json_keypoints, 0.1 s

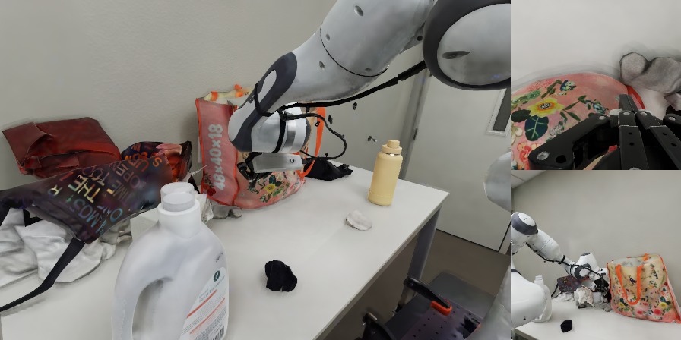R 648 90 137, 42 -11 -90, 27 96 1, 0. Camera 31 576 450, 74 -59 -32, -61 -79 6
{"arm": {"points": [598.1, 103.1, 245.2, 645.6, 80.5, 136.9, 651.0, 99.7, 137.1]}}

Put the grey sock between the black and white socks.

{"arm": {"points": [625.2, 119.2, 224.7, 676.6, 91.7, 119.4, 682.9, 110.9, 119.4]}}
